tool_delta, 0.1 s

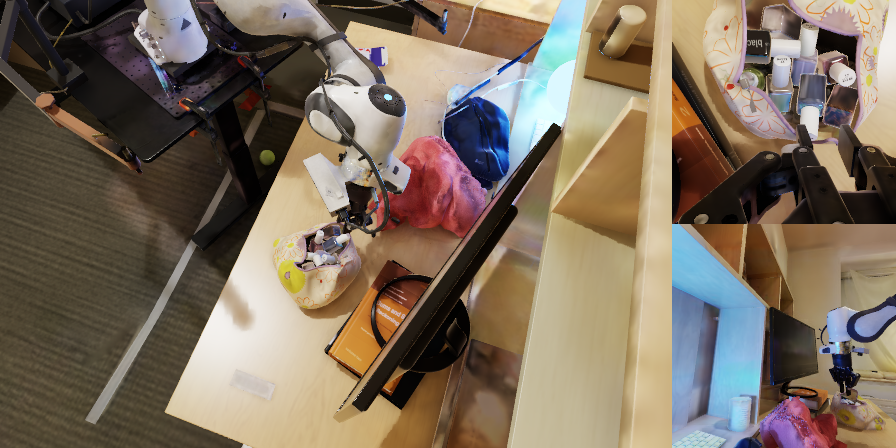R 9 1001 510, -21 96 -19, -41 9 91, 26. Camera 1138, -1 89 45, 100 1 0

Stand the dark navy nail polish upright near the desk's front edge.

R498495520501500500501
